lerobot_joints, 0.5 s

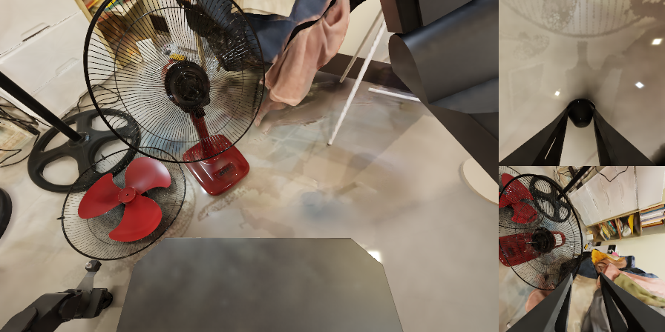R joints -80 4 36 -74 -32 68 62, 653 82 704, 50 65 -57, 61 21 77, 40. L joints -32 -33 9 66 27 -20 -42, 150 488 27, -1 1 -100, 0 -100 -1, 38. Torso joints 326. Base. Camera 219 23 756, 50 0 -87, 0 -100 0
{"right_j1.pos": -79.9, "right_j2.pos": 4.1, "right_j3.pos": 36.4, "right_j4.pos": -74.0, "right_j5.pos": -32.2, "right_j6.pos": 68.0, "right_j7.pos": 61.9, "right_grip.pos": 40, "left_j1.pos": -31.9, "left_j2.pos": -32.7, "left_j3.pos": 9.4, "left_j4.pos": 65.7, "left_j5.pos": 27.0, "left_j6.pos": -20.0, "left_j7.pos": -41.7, "left_grip.pos": 38, "t1.pos": 325.8, "forward.pos": 0.0, "left.pos": 0.0, "turn_left.pos": 0.0}

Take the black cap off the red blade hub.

{"right_j1.pos": -79.9, "right_j2.pos": 4.1, "right_j3.pos": 36.4, "right_j4.pos": -74.0, "right_j5.pos": -32.2, "right_j6.pos": 68.0, "right_j7.pos": 61.9, "right_grip.pos": 40, "left_j1.pos": -31.4, "left_j2.pos": -32.2, "left_j3.pos": 9.0, "left_j4.pos": 65.0, "left_j5.pos": 26.7, "left_j6.pos": -20.2, "left_j7.pos": -41.4, "left_grip.pos": 52, "t1.pos": 325.8, "forward.pos": 0.0, "left.pos": 0.0, "turn_left.pos": 0.0}
